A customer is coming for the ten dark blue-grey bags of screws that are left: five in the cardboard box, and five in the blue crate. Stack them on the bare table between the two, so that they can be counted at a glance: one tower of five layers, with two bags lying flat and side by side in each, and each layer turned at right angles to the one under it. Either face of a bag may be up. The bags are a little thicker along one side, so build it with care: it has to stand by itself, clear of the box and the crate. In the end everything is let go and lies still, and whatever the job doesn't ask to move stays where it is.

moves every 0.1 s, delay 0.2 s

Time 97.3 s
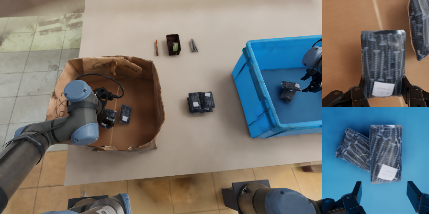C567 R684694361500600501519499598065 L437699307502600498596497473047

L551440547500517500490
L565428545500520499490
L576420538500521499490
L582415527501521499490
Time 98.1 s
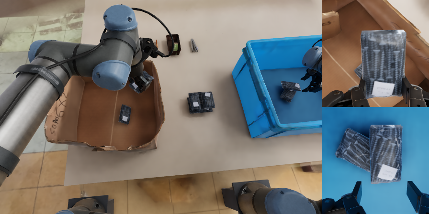C567 R684694361500600501519499598065 L480651331503600499575497434047

L533467491500508500490
L514486495500503500490
L503498499
hold
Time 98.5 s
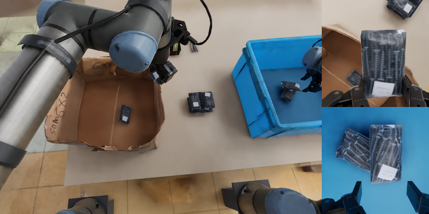C567 R684694361500600501519499598065 L497632329503600499565497424047

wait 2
L509510507500504500490
L535534523500514499490
L569567540501526499490
L596597544502536499490
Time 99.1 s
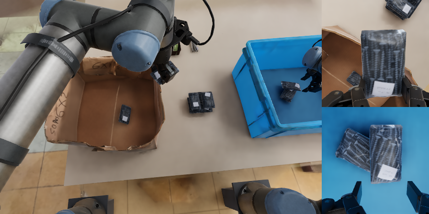C567 R684694361500600501519499598065 L500634330503600498562497422047

L605612534502538499490
L567574517501525499490
L555564507501519499490
L537544503501513499490
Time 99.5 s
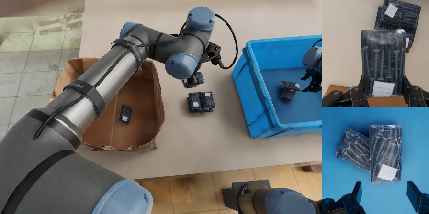C567 R684694361500600501519499598065 L528663343504600499530498404048

L532538501500511500490
L508509500500503500490
hold
hold
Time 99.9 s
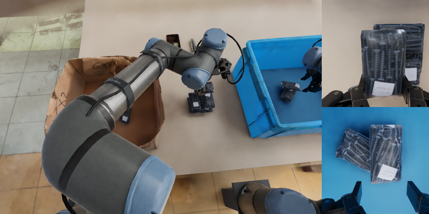C567 R684694361500600501519499598065 L544682345505600499510498401048

hold
hold
R500500501500508500500
R499500501499516499500
R498500501498522499500
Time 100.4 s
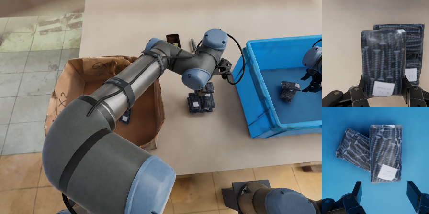C567 R684694361500600501520499598065 L544682345505600499510498400048

R498500501498522499500
R498500501498522499500
R498501501498522499500
R498501502497522499500
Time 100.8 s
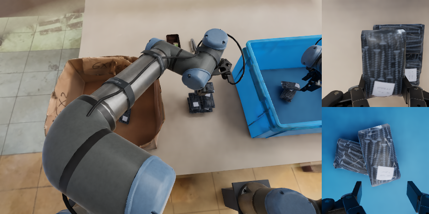C567 R683694361501600500541500591065 L544682345505600499510498400048

R498501502497522499500
R498501502497522499500
R498501501498522498500
R498501501498522498500
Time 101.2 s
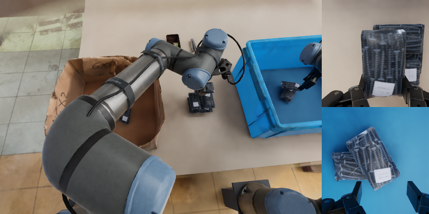C567 R682693361502600496568502574065 L544682345505600499510498400048

R498501501498522499500
R498501501498522499500
R498501501498522499500
R498501501498523499500
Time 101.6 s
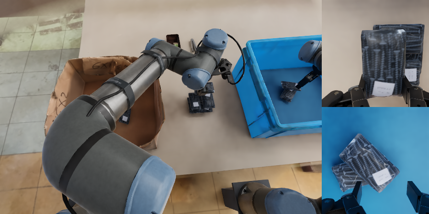C567 R682693362502600493586501552065 L544682345505600499510498400048

R498501501497523499500
R498501501497522499500
R498501501497522499500
R498501501498522499500
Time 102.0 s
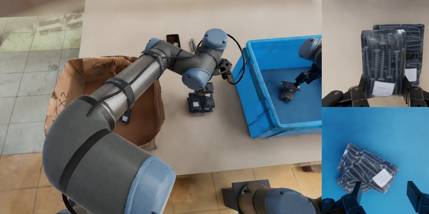C567 R681693362501599490597501525065 L544682345505600499510498400048

R498501501498522499500
R498501501498522498500
R498501502498522499500
R497502502498522499500
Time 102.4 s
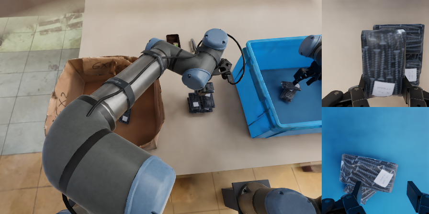C567 R680693362500599487600500497065 L544682345505600499510498400048

R498501502498522499500
R498501500497522499500
R498501501497522499500
R498502501498522499500
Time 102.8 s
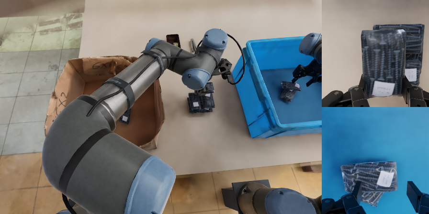C567 R679693363498599485595497470065 L544682345505600499510498400048

R498501501498522498500
R498501501498523499500
R498501501497522499500
R498502501498522499500
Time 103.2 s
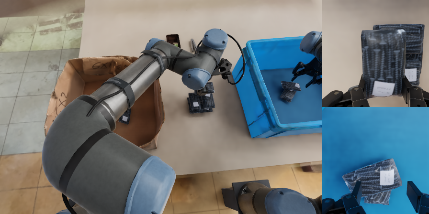C567 R678693363495598483583495444065 L544682345505600499510498400048

R498501501498522499500
R498501501498523499500
R498501501497522499500
R498501501497522499500
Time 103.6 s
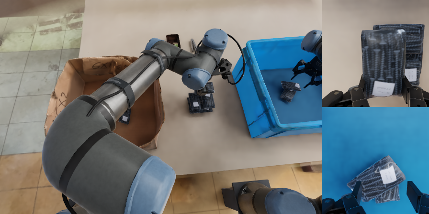C567 R677693363492598483564492424065 L544682345505600499510498400048

R499501501498522499500
R499501501498523499500
R498502501498522499500
R498502501498522499500
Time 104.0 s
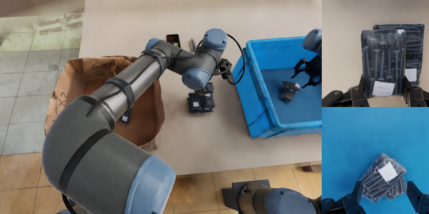C567 R677693364488598483540489409065 L544682345505600499510498400048

R498501501498522499500
R498501501497522499500
R498501501497522499500
R498501501498522499500 L499501501
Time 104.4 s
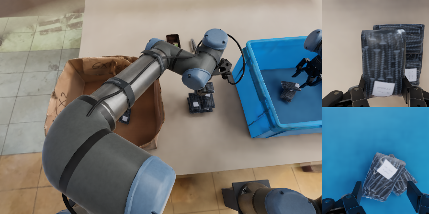C567 R676693364485598484513486402065 L544682345505600499510498400048

R498502501498523498500 L499501501501501500490
R498507499499514499500 L499506501
R498511499499506500500 L499510501
R497516498 L499513500
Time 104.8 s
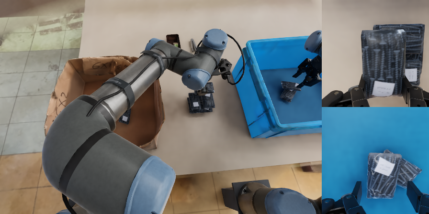C567 R675693365483597486485483403065 L544683345505600499509499400048

R497518497 L499514500
R497518497 L499514500
R497516498 L500513501
R498513498 L500511500
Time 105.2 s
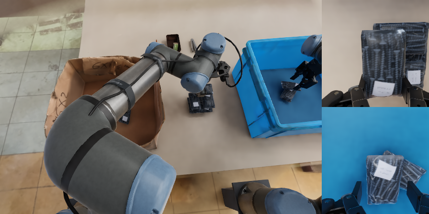C567 R674698364482597486483483403065 L544686345505600500509500400048

R498510498 L500509500
R498508499 L499508500
R499505500500500500489 L499506500
R500501500500500500489 L499504500
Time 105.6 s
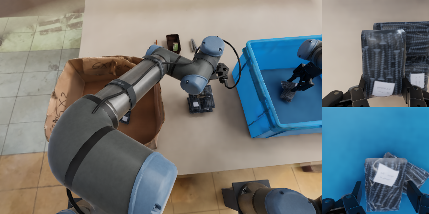C567 R673702363482597486483483403065 L544689346505600500509500400048

R501499500500500500460 L500503500500500500514
R501497500500500500460 L500502501500500500508
R501497500500500500460 L500502500500500500508
R501498500500500500460 L500501500500500500505
